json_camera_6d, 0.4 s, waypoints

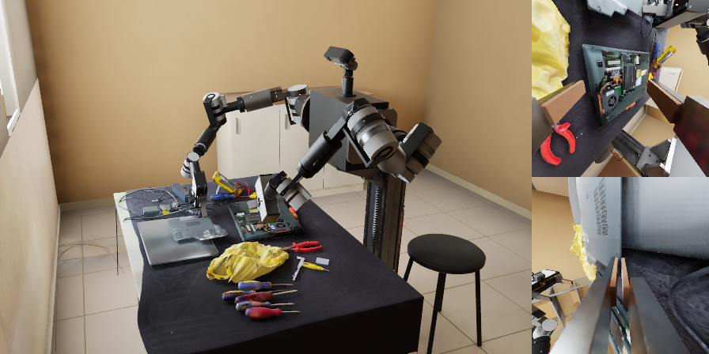R -239 149 1923, 24 79 -56, -16 61 78, 4. L -21 119 1716, -20 39 90, -18 -92 36, 72. Camera 837, 0 -94 -34
{"right": {"position": [-0.239, 0.149, 1.923], "rotation": [-0.957, 0.101, -0.271, -0.157, 0.606, 0.780], "gripper": 0.004}, "left": {"position": [-0.021, 0.119, 1.716], "rotation": [-0.963, 0.087, -0.254, -0.176, -0.918, 0.356], "gripper": 0.072}}

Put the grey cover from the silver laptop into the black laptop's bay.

{"right": {"position": [-0.236, 0.082, 1.898], "rotation": [-0.956, 0.100, -0.275, -0.147, 0.648, 0.747], "gripper": 0.000}, "left": {"position": [-0.021, 0.119, 1.716], "rotation": [-0.964, 0.086, -0.253, -0.176, -0.918, 0.356], "gripper": 0.070}}
